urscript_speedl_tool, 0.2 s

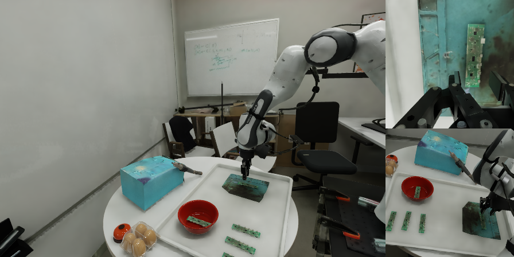R 259 527 892, -1 100 2, -49 1 -87, 44. Camera 590, -1 27 96, 100 5 0

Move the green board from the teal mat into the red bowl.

speedl(in_tool([0.001, -0.002, 0.001, 0.00, 0.00, 0.00]), a=5)
rq_move(126)
